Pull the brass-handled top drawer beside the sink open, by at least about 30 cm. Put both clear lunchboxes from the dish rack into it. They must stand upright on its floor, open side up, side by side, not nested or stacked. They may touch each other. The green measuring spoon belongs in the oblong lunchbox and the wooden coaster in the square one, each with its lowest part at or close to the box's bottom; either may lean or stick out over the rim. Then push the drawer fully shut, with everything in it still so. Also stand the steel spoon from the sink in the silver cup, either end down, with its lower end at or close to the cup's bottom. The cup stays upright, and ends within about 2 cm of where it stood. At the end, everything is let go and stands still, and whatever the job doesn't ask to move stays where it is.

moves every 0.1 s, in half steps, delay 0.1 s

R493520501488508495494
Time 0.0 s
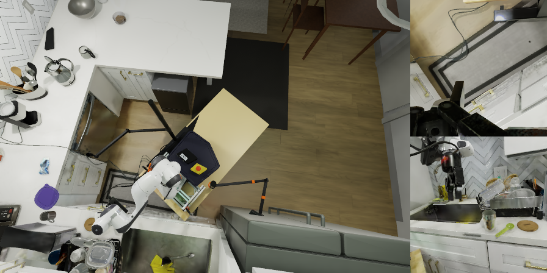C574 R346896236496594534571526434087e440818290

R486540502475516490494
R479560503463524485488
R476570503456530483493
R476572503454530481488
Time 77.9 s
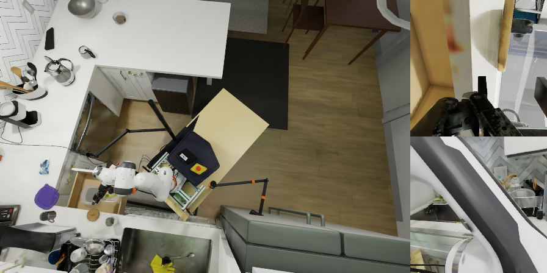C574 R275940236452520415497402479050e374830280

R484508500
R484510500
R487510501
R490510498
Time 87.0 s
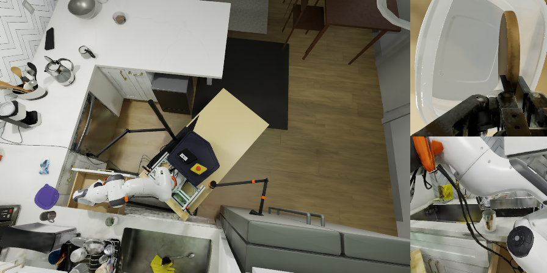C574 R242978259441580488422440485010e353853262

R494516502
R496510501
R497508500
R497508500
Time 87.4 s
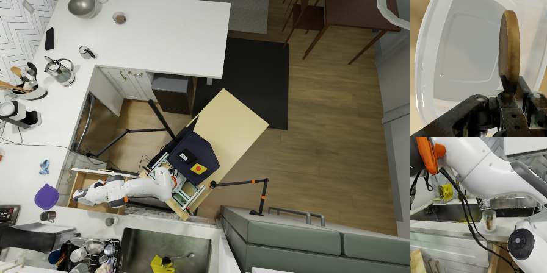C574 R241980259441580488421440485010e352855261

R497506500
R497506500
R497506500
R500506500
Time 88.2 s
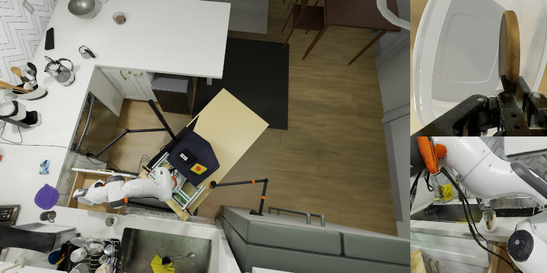C574 R240980259440579488422439485010e352855260

R503506500502500499525
R503506500502500499525
R503506500502500499525
R500500500502500499515
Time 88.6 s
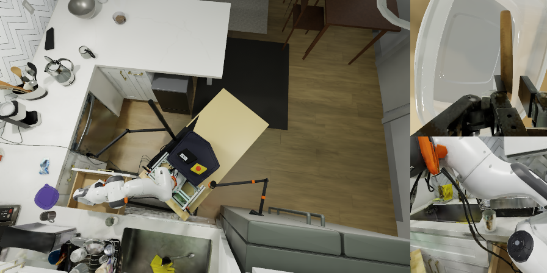C574 R241981259440579488422439485027e352855260

R497492500
R496484501
R498486501
R503488503
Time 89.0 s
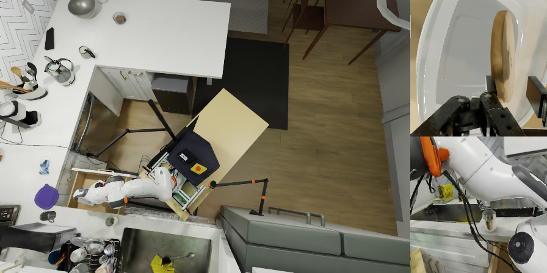C574 R240982259440579488422439485035e352857260

R505492503
R506492500
R504494499
R506494498
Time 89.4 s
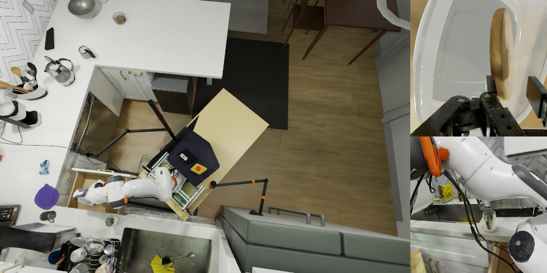C574 R240981260440579489422439484035e352856260

R520472501
R535450507
R554432514500498500500
R570422519500494500500
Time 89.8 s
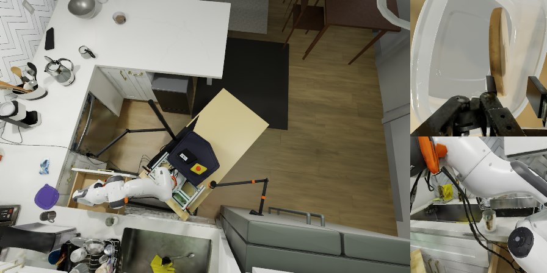C574 R241978260440579489422439484035e353854260

R586430529504486502494
R598442539510478505494
R599458544511474506494
R601466542511472506495
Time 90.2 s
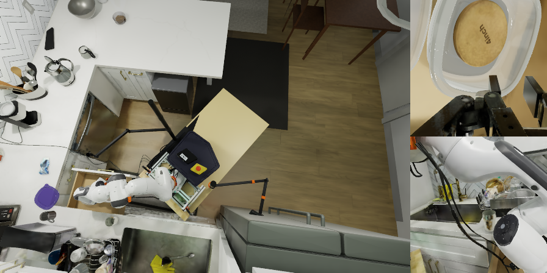C574 R250968264440579489424439477029e361843262

R599468538512472508495
R600466535511472509495
R574470521507480508500
R572468522505480509495
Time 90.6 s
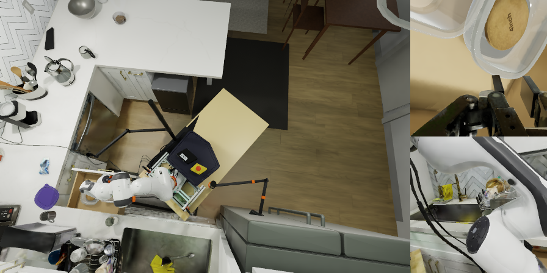C574 R263964272440579488429441461024e370834264

R574466523509476511495
R582464530511472512495
R565468523506480510500
R569464525506480510494
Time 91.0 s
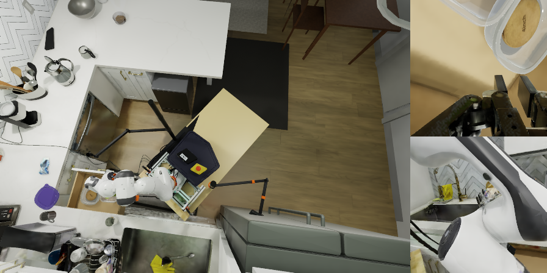C574 R273961277440579486435443450019e377828266

R572460525508476512494
R580460531511472512495
R564466521506478510500
R566462524508476512495
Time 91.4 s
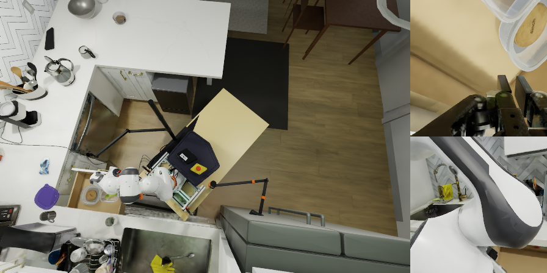C574 R284957283440578485443445439013e386823270

R571460526509472513495
R578460535512470514495
R561464527506478510500
R563462530506476513500
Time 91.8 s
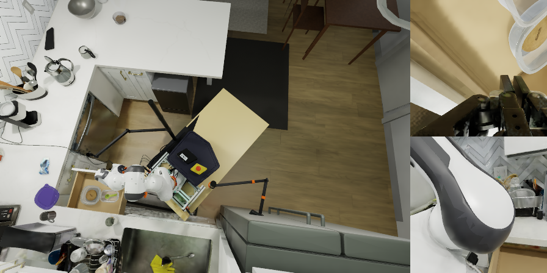C574 R292955287440578483451448430008e394819273

R566460533509470513500
R563464533509470513500
R570466540512466514493
R572466543514460517493
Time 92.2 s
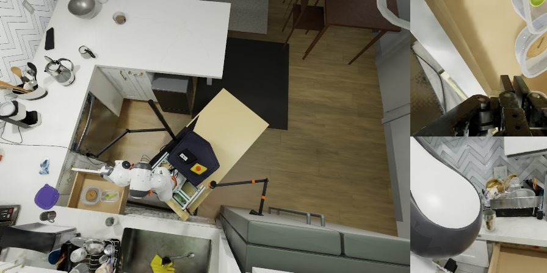C574 R302951293441578481464453419008e405816278

R566470546516456515492
R561474545517454517500
R545482543517454514500
R535492541517452514500
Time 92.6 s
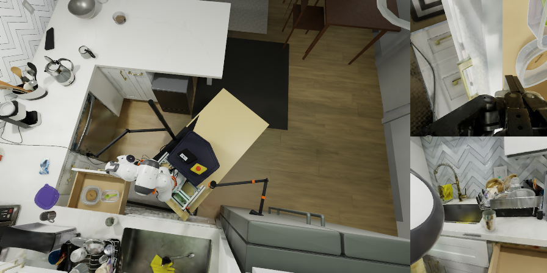C574 R311950300443579477483461410000e413815281

R524500540519452513500
R520506541519452510500
R513526534516458510500
R508546527514464507500
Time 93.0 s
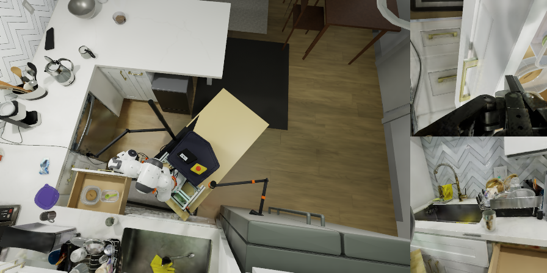C574 R315950306446579472507471405000e415815283

R502562517510476505500
R493568514506486500500
R484562512
R478552511
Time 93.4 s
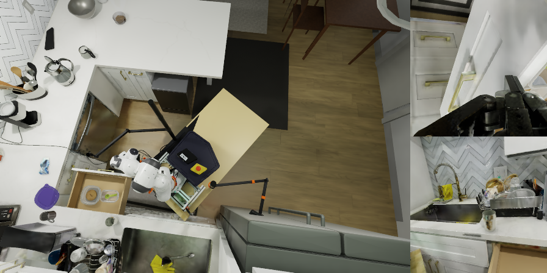C574 R318956306449580469520476405000e410816283

R474542510
R474532507
R473526505500502506500
R474524504500502506500
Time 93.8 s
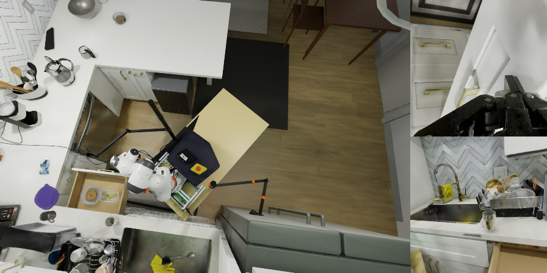C574 R319962307450581469520476405000e402817283

R474522504500502506500
R474522504500502506500
R476518505500502506500
R474514507501502507500
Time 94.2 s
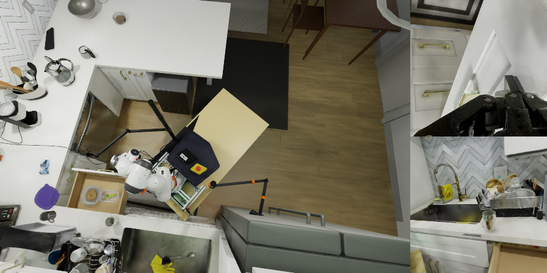C574 R319965306450581468520475405000e399818282

R475508508501502507500
R475506508501502507500
R475504508500504506500
R475504508500504506500
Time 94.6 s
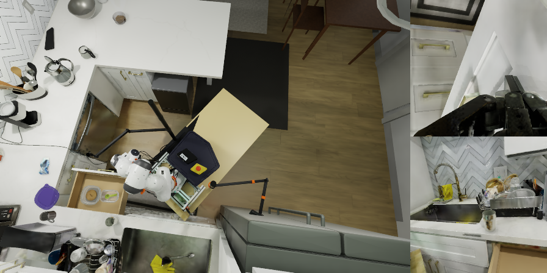C574 R318966306450580468521476405000e397819282

R480504507
R487506506
R494504505
R498502504
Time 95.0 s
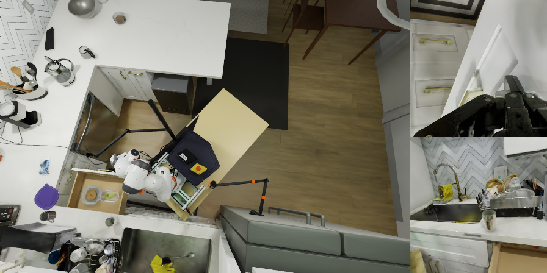C574 R315966306448579469520476405000e395819282

hold
R501496502
R503494500
R502494499
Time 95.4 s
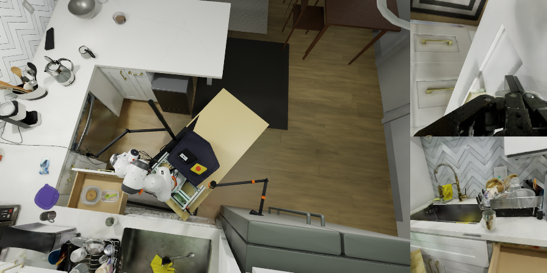C574 R315967307448580469520476405000e393820282

R502494496
R502496496
R502496496
R502496496
R503496497
R503496497
R503496497
R503496497
R503496497
R503496497
R503496497
R503498497
R504498499
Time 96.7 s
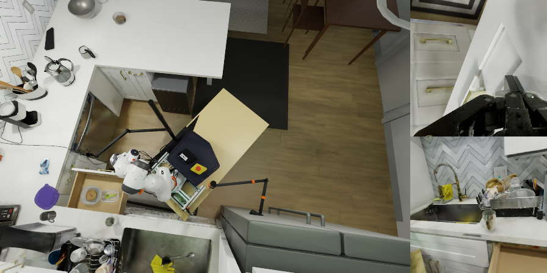C574 R315967307448579469520476405000e394820282

hold
hold
hold
hold
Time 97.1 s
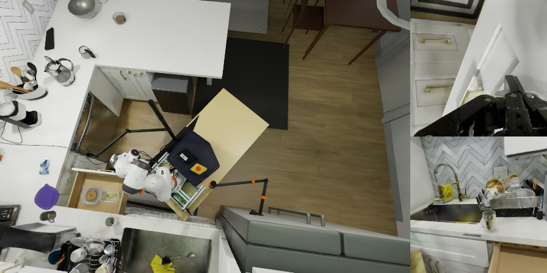C574 R315966306447579469520476405000e395819282

hold
R498502489
R497502476
R494502463
R493502453
R492504436497496497500
R491504423493494495500
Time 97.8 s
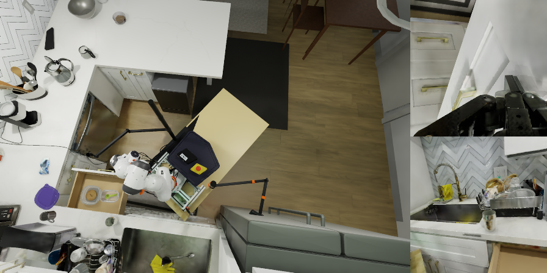C574 R315966303447579468520475405000e395819281

R490504400485492492500
R487504379478490490500
R488504380477490488500
R489504372474488488500
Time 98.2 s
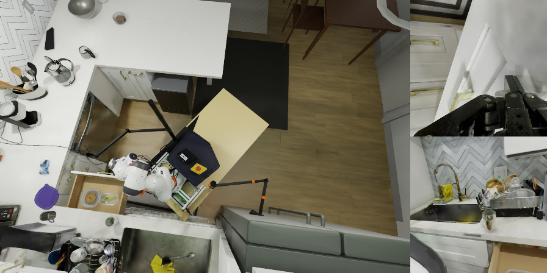C574 R314967294449578465521471407000e395819279

R489504372474488488500
R491504386477488488500
R491506386475488487500
R491508383474488485500
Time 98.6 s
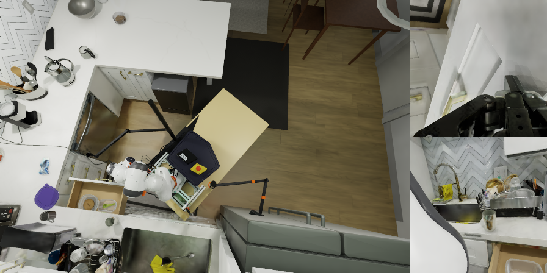C574 R312966280453576455524461411000e394819277

R493510395477488486500
R491514389476486484500
R488518386474484483500
R487522394477486483500
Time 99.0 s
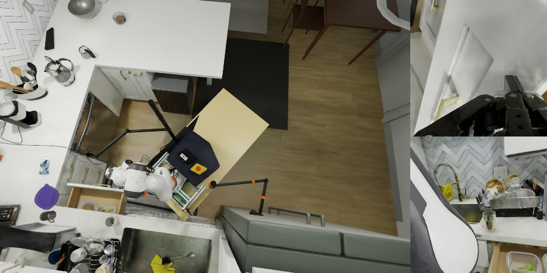C574 R311964267456571445525451416000e394819276

R486524390477484483500
R485526386477484480500
R487526394479486482500
R486526387479486482500
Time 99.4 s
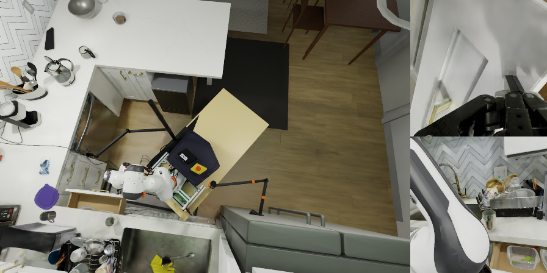C574 R310964255461566436527442423000e390821273

R485526383476486481500
R488526391479486482500
R486528387477486483500
R485528383476488481500
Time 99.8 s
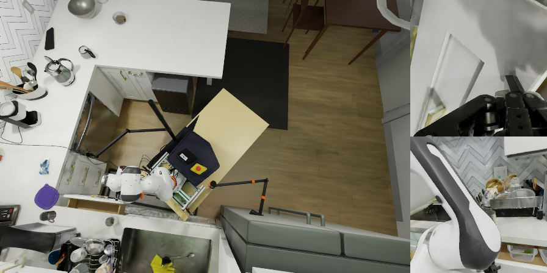C574 R309964242468561428529434431000e386823271

R488528391479490482500
R487528394484492485500
R488530401489494488500
R489530414495496488500
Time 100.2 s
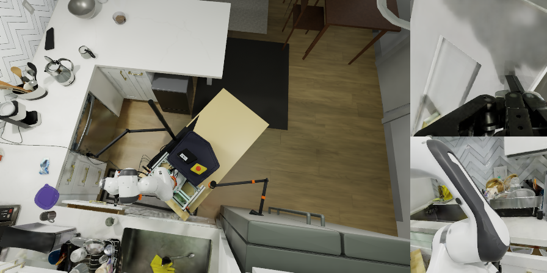C574 R307964229473556421530427438000e382825267

R491528423496498490500
R492530433498498489500
R493530440499500490500
R494530447499500490500
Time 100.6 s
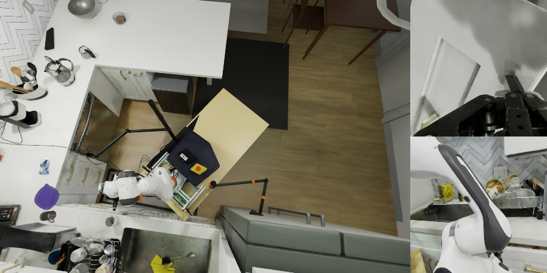C574 R306964223474554420530426440000e381826265

R492530451499500490500
R493530453499498490500
R494530457499498490500
R493530456501498489500
